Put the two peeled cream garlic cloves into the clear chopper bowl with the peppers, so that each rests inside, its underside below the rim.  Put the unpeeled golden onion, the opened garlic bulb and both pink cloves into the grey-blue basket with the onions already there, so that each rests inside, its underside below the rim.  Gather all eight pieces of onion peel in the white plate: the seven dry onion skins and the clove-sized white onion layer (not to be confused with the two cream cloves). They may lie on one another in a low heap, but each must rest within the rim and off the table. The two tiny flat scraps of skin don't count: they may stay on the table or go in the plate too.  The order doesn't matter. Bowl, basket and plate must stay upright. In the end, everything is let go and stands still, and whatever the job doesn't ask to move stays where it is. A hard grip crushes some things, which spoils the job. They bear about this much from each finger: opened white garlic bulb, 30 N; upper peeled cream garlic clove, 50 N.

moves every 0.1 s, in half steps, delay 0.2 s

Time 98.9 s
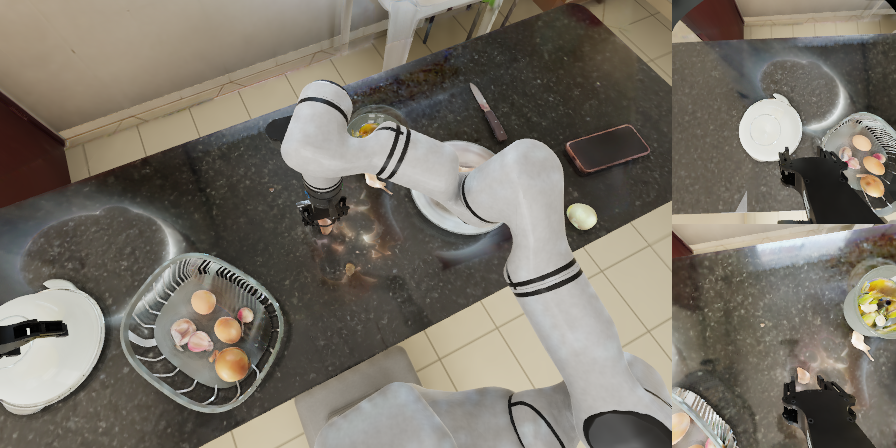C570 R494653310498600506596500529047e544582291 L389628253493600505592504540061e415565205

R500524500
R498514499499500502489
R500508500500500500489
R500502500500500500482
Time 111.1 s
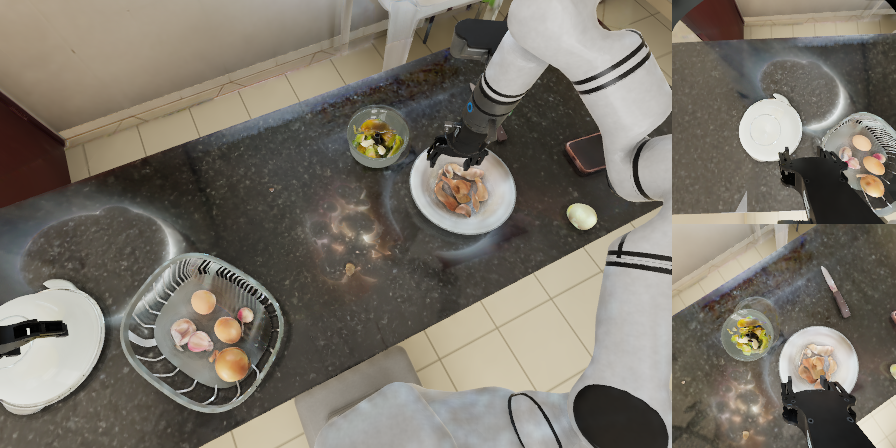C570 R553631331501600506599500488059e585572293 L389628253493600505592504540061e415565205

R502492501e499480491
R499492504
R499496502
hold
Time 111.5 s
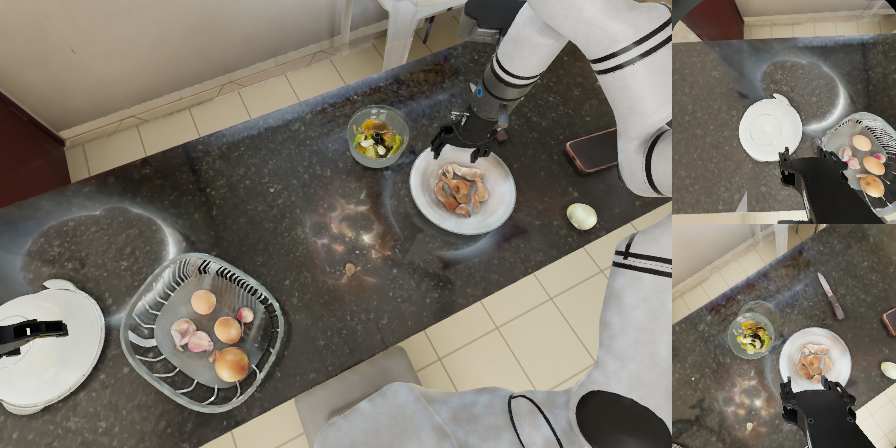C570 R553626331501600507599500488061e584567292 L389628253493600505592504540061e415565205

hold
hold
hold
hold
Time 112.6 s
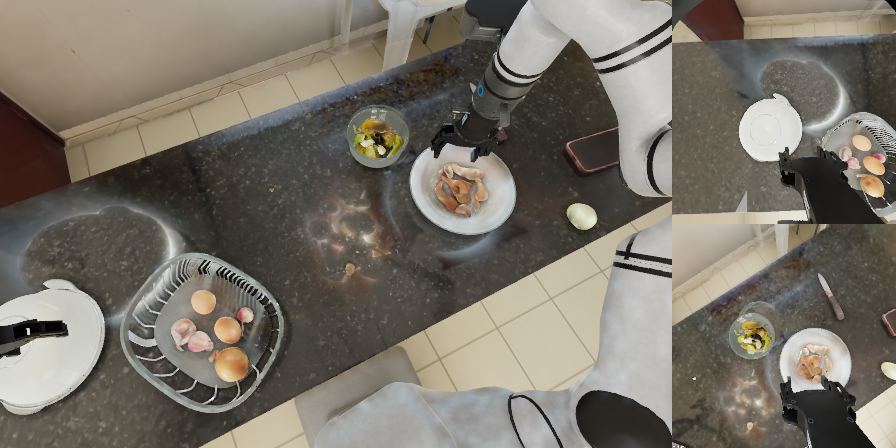C570 R553625331501600507599500488061e584567292 L389628253493600505592504540061e415565205

done
